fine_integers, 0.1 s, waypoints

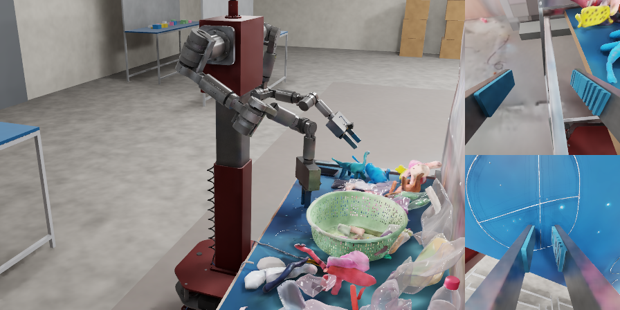R 373 -221 22, -1 -1 -100, 57 -82 0, 21. L 457 379 89, 74 2 -68, -2 -100 -5, 74. Base. Camera 778 -1919 847, -36 87 -34, 92 38 0
37282,-22126,2243,29920,9412,-128,2134,45673,37889,8882,-28435,602,-12459,7400,0,0,0

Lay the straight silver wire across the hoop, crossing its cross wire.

37333,-22264,2003,29907,9430,-142,2100,45633,37994,8808,-28456,589,-12439,7400,-5,-4,-2
